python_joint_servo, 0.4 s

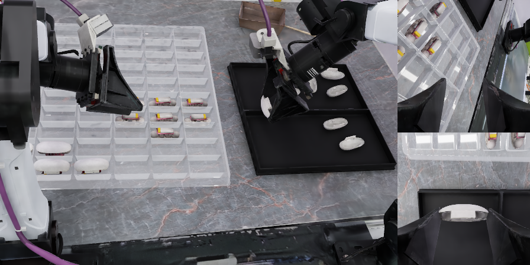R joints 21 96 71 -51 -38 -65, 283 -111 110, -5 64 -76, 100 3 -4, 58. L joints 2 94 51 -32 69 17, 271 158 118, 12 -93 -34, -51 -35 78, 47. Camera -266 190 713, 61 -20 -77, -12 -98 16
right.servo_j([0.363, 1.678, 1.231, -0.891, -0.659, -1.139])
right.gripper.move(0.058)
left.servo_j([0.029, 1.637, 0.893, -0.552, 1.205, 0.294])
left.gripper.move(0.047)

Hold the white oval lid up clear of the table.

right.servo_j([0.359, 1.620, 1.094, -0.471, -0.999, -0.902])
right.gripper.move(0.047)
left.servo_j([-0.084, 1.583, 0.601, 0.513, 1.133, -0.804])
left.gripper.move(0.048)
